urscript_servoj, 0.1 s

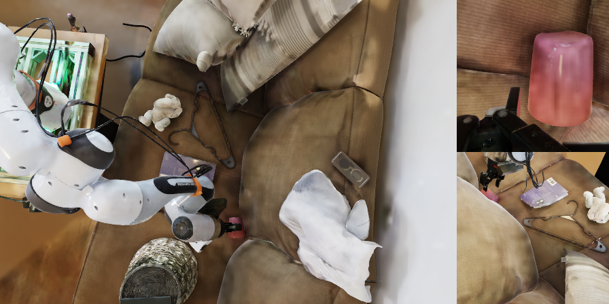R joints -43 86 16 -75 -1 181 37, 627 -343 199, 43 -3 -90, 89 16 42, 78. Camera 612 -225 1406, -2 15 -99, 100 10 0
servoj([-0.7524, 1.5015, 0.2865, -1.3044, -0.0106, 3.1642, 0.6401])
rq_move(28)

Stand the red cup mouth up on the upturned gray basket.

servoj([-0.7088, 1.6932, 0.3051, -1.0044, -0.0220, 3.0752, 0.6226])
rq_move(30)
